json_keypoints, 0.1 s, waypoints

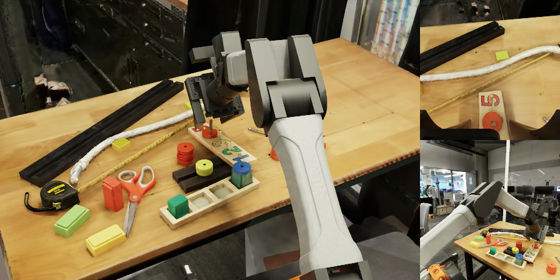R 624 -43 57, 71 12 -69, 12 -99 -5, 64. Camera -289 263 669, 78 -26 -57, -32 -95 0
{"arm": {"points": [538.6, -57.0, 140.1, 619.3, -1.0, 59.3, 629.3, -84.0, 55.2]}}

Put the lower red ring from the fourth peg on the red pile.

{"arm": {"points": [543.3, -63.3, 120.1, 622.9, -6.6, 39.1, 633.6, -88.9, 34.5]}}
